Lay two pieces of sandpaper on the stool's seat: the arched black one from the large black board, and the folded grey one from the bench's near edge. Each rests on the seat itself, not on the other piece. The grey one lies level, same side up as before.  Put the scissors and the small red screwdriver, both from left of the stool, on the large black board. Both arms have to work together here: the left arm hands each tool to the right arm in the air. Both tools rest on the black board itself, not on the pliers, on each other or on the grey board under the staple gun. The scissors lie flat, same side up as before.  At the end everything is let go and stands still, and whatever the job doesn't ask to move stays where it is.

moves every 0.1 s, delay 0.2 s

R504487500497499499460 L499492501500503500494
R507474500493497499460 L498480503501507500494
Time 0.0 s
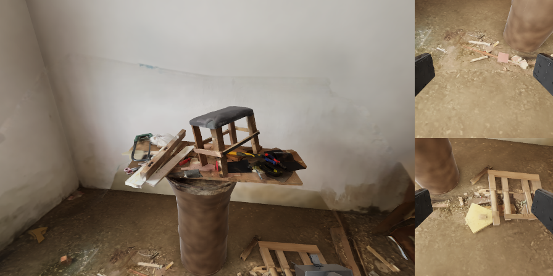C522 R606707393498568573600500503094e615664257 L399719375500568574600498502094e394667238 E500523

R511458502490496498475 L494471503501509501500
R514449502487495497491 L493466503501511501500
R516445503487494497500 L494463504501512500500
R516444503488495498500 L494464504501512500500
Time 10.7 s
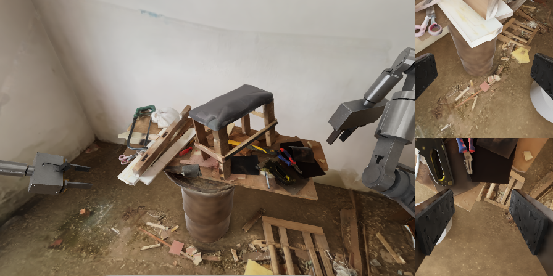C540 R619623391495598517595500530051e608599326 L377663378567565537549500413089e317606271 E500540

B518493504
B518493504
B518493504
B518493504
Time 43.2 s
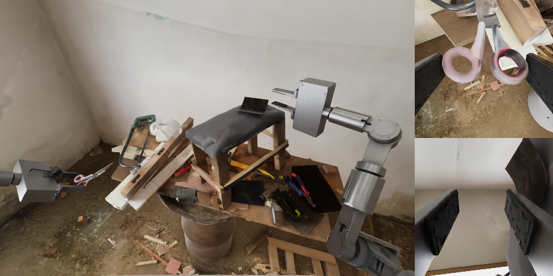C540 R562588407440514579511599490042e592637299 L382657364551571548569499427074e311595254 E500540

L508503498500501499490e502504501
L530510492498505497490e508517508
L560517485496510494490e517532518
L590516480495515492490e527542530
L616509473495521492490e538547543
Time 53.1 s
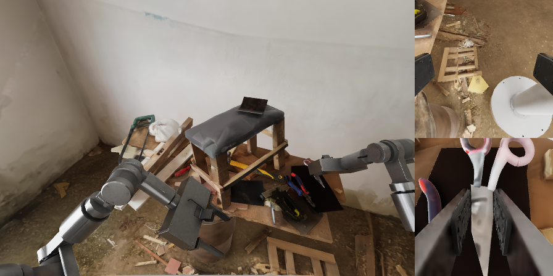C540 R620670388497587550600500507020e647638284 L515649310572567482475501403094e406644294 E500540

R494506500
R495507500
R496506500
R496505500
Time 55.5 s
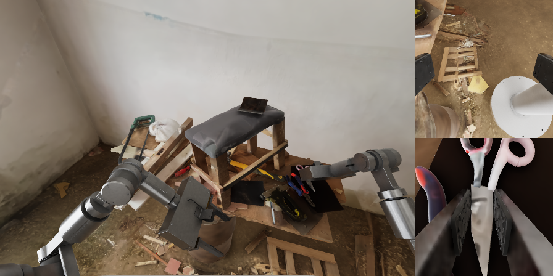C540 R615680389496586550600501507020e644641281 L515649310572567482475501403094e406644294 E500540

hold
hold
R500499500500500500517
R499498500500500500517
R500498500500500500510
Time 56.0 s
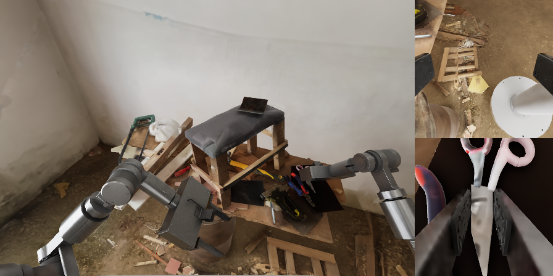C540 R615681389496586550600501507023e644641281 L515649310572567482475501403094e406644294 E500540

R500498500
R500489498
R500480496
R501472485
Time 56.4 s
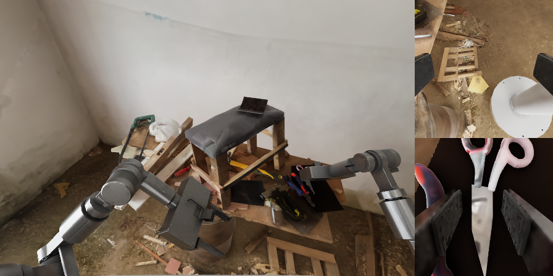C540 R615681388496587550600501507036e644641281 L515649310572567482475501403094e406644294 E500540

R503468474
R504469467
R504471463
R502484478
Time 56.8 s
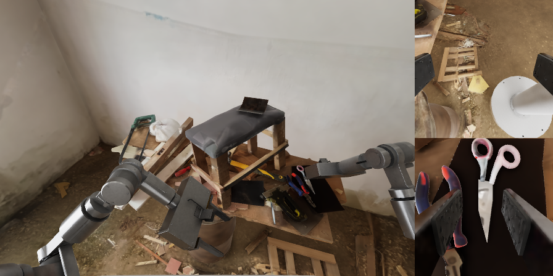C540 R614668381496586550600501507036e647640281 L515649310572567482475501403094e406644294 E500540

R502496495
hold
hold
hold
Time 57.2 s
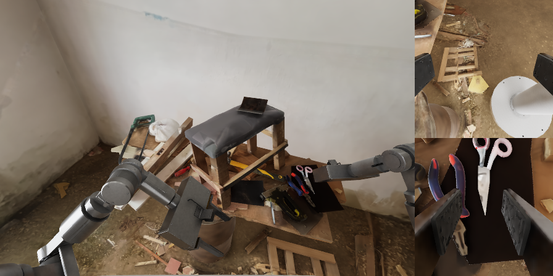C540 R615662373496586550600501507036e650639279 L515649310572567482475501403094e404644294 E500540

L483509545501488501500e482497503
L428522644507461504500e442491505
L437518615506469504500e453492504
L401507628511465504500e446487501
L426502593509474502500e461490500
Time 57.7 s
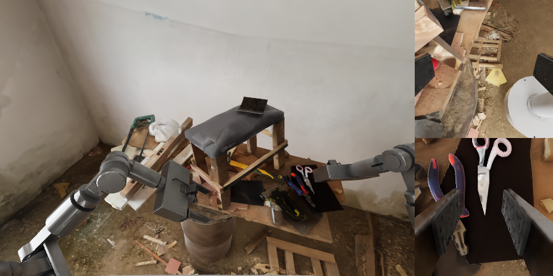C540 R615662373496586550600501507036e650639279 L500654342571570507505505400094e393642295 E500540

L427497571508480504500e468490500
L461496538504490502500e484494500
L484499515502496501500
hold
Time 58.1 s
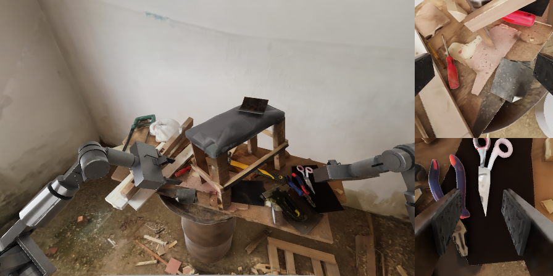C540 R615662373496586550600501507036e650639279 L472654375562569537536516408094e379638295 E500540

hold
hold
hold
L501506507500498500500e502500500
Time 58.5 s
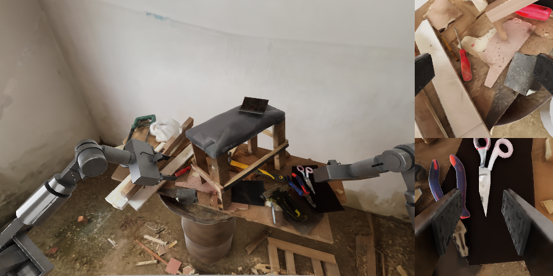C540 R615662373496586550600501507036e650639279 L467654380559570540540518410094e377638295 E500540

L504522524500492500500e509503500
L506540539501487500500e517507498
L508547542504486501500e520509497
L508544534505489502500e519508497
L507529519503494502500e514505498
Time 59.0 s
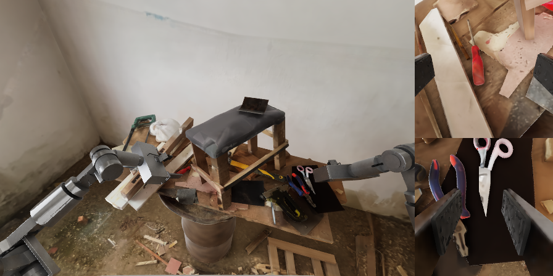C540 R615662373496586550600501507036e650639279 L469663390555569547549519415094e381639295 E500540

L504511507e506501500
L501501501
hold
hold
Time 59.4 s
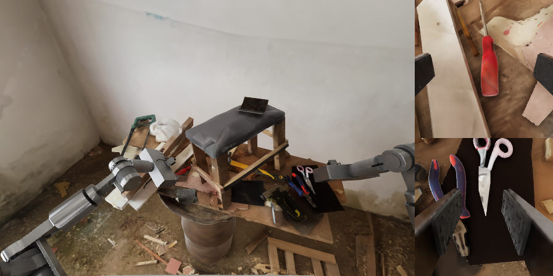C540 R615662373496586550600501507036e650639279 L471676399548568556557524422094e386641294 E500540

hold
L502501501500500500460
L503502502500500500460
L504502502500500500460
L503502502500500500470
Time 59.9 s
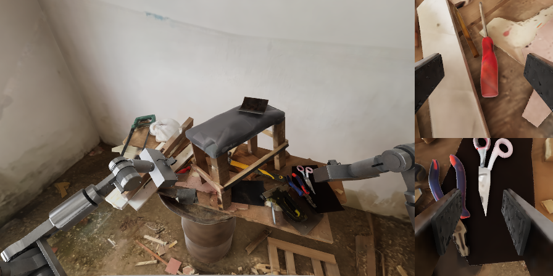C540 R615662373496586550600501507036e650639279 L471676399548568556557524422076e386641294 E500540

L503501502501500500485
L503501501500500500495
L503502501
L503502501
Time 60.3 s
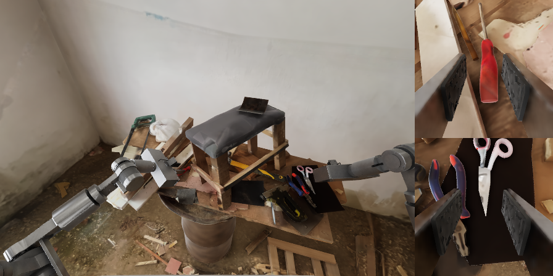C540 R615662373496586550600501507036e650639279 L473677400548568556558524422032e388641294 E500540

L503501501
L502501501
L502501501
L503502501501499500500
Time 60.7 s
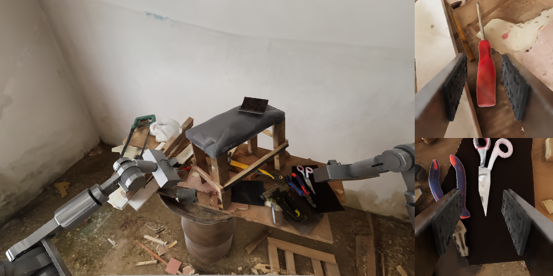C540 R615662373496586550600501507036e650639279 L474678400548568556558524422031e389641295 E500540

L503502501
L503501501
L502501501
hold
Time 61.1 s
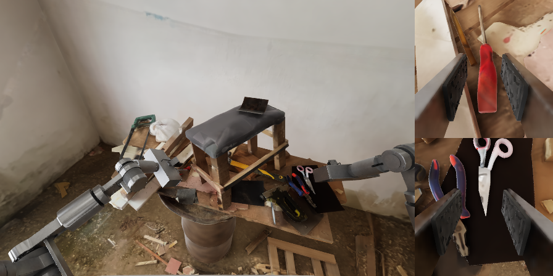C540 R615662373496586550600501507036e650639279 L475678401547567557558525423031e390642295 E500540

hold
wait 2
L501502501
L501504501
L500504501
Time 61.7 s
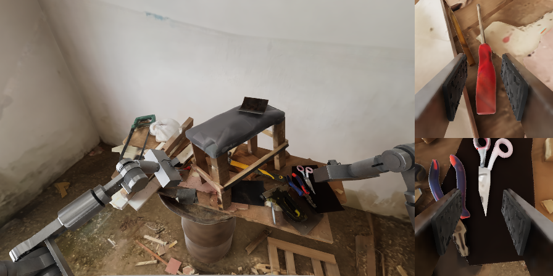C540 R615662373496586550600501507036e650639279 L475678401547567557558525423031e391642295 E500540

L500504501
L500504500
L501503500
L500503500
